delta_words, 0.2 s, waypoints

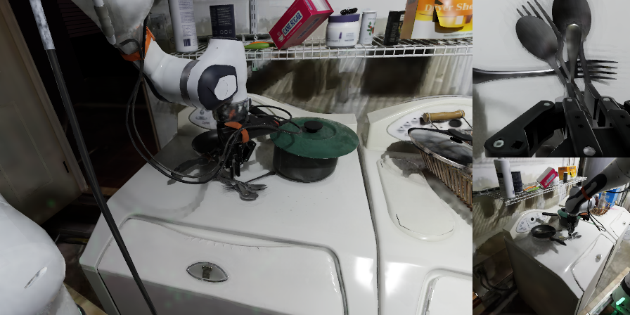R -31 415 611, -1 100 0, -89 -1 -45, 17. Camera 456, -3 51 86, 100 6 0

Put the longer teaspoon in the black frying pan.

R right 3 down 16 away 4 tipaway 0 close 1
